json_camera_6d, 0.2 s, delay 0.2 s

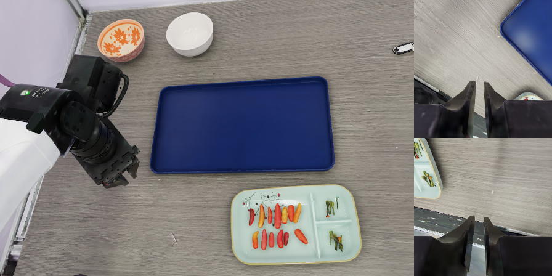R 344 125 545, -7 28 96, 99 13 3, 13. L -140 61 652, -1 24 97, 76 -63 16, 13. Camera 704, -20 -45 -87
{"right": {"position": [0.344, 0.125, 0.545], "rotation": [0.121, -0.950, 0.288, 0.990, 0.135, 0.030], "gripper": 0.013}, "left": {"position": [-0.140, 0.061, 0.652], "rotation": [-0.649, -0.739, 0.182, 0.761, -0.628, 0.164], "gripper": 0.013}}

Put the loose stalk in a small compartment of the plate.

{"right": {"position": [0.344, 0.125, 0.545], "rotation": [0.121, -0.950, 0.288, 0.990, 0.135, 0.029], "gripper": 0.013}, "left": {"position": [-0.139, 0.060, 0.654], "rotation": [-0.650, -0.736, 0.187, 0.760, -0.628, 0.169], "gripper": 0.013}}
